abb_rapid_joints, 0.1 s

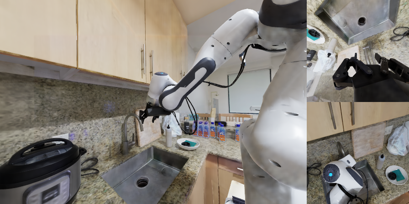R joints 10 -23 -14 -147 -42 156 54, 537 -43 461, 55 -24 -80, 40 92 0, 70. Camera 39 401 590, 70 -71 1, -71 -70 -2
MoveAbsJ [10.4,-23.1,-14.4,-147.4,-42.4,156.4,54.5], vmax, fine, tool0;
g_MoveTo 70.2;

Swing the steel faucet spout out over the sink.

Stop;
